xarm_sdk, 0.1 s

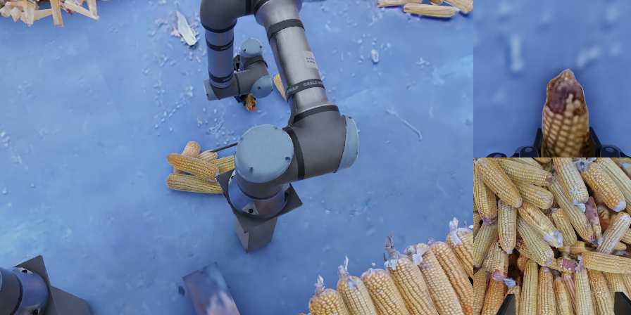R 368 -368 843, 46 -1 -89, 0 -100 1, 87. L -496 541 17, 0 0 -100, 1 100 0, 40. Camera 327 82 1410, -40 20 -90, 44 90 0
right.set_servo_cartesian([368.0, -367.9, 843.4, 179.3, -27.5, 0.5])
right.set_gripper_position(843)
left.set_servo_cartesian([-495.5, 541.2, 17.4, 179.9, 0.0, 179.6])
left.set_gripper_position(391)

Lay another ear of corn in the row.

right.set_gripper_position(850)
left.set_servo_cartesian([-495.5, 541.0, 49.0, 179.9, 0.1, 179.6])
left.set_gripper_position(522)
